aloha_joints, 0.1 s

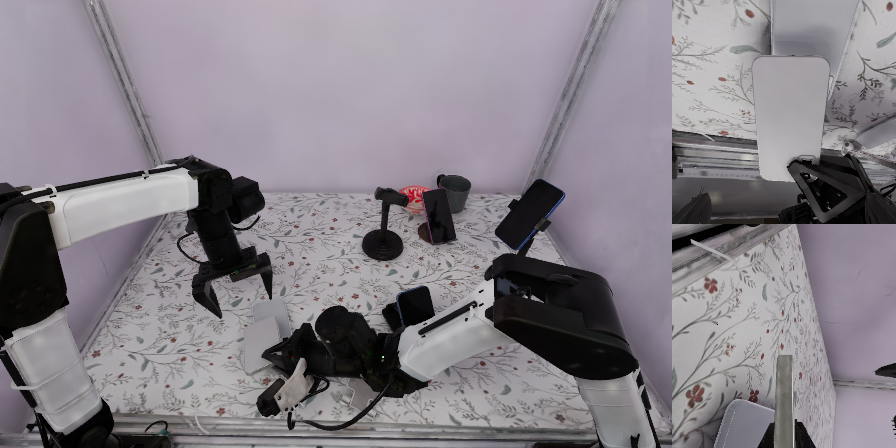R joints 74 123 62 39 -2 -77, 152 141 80, 23 90 -37, 30 30 91, 11. L joints -32 103 86 -81 20 -52, 220 191 147, -28 -22 -94, 36 -93 11, 93. Camera -174 4 668, 76 3 -64, 2 -100 -2
[-0.564, 1.791, 1.493, -1.408, 0.342, -0.900, 0.99, 1.289, 2.139, 1.086, 0.678, -0.043, -1.352, 0.12]

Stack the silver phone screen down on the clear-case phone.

[-0.564, 1.792, 1.493, -1.408, 0.342, -0.900, 0.99, 1.290, 2.130, 1.092, 0.724, -0.032, -1.358, 0.00]
